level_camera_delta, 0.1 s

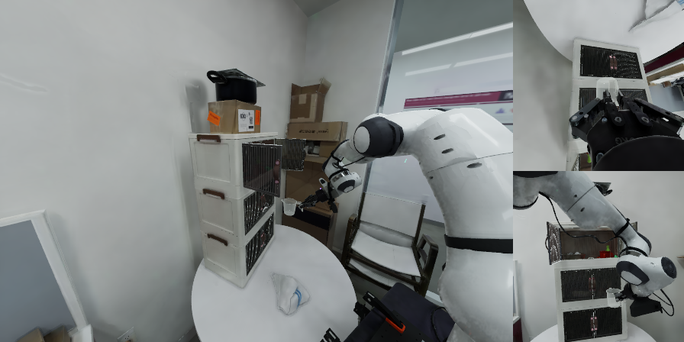R 262 446 815, -79 58 22, -29 -3 -96, 20. Camera 831, 0 26 96, 100 2 0

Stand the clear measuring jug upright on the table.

R508534511504501503480
